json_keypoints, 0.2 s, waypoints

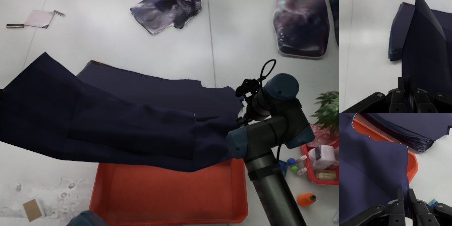R 592 -206 399, 15 7 -99, 55 -83 3, 9. L 516 582 624, 44 4 -90, 3 -100 -2, 9. Camera 146 52 1277, 47 3 -88, 6 -100 0
{"right": {"points": [574.3, -214.1, 516.9, 584.5, -194.0, 398.1, 600.4, -218.0, 398.9]}, "left": {"points": [462.8, 577.6, 731.7, 516.2, 567.4, 623.8, 515.3, 596.4, 624.4]}}

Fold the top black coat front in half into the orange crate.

{"right": {"points": [559.6, -210.0, 507.3, 573.2, -193.4, 388.8, 584.6, -210.3, 389.5]}, "left": {"points": [448.1, 575.0, 733.0, 501.4, 569.6, 625.1, 500.8, 589.7, 625.7]}}
